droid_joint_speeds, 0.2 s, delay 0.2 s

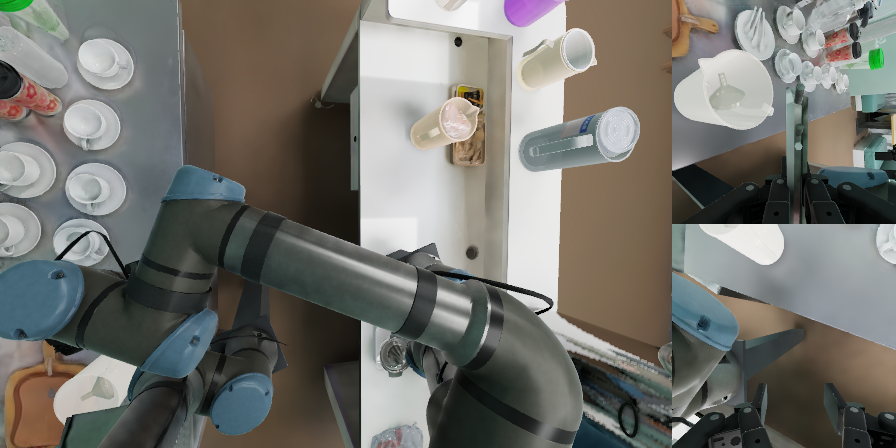R joints 139 -64 78 -92 -75 -42, 248 331 348, -31 6 -95, 95 0 -31, 55. L joints 49 -82 -120 -113 73 81, -9 558 353, 73 -20 -66, 59 -32 74, 9. Camera 353 87 972, -13 -20 -97, -33 -92 23

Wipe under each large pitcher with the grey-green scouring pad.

[-0.41, -0.37, 0.34, 0.27, -0.04, 0.44, 0.37, -0.95, 0.17, -0.12, 0.21, 0.01, -0.53, 1.00]
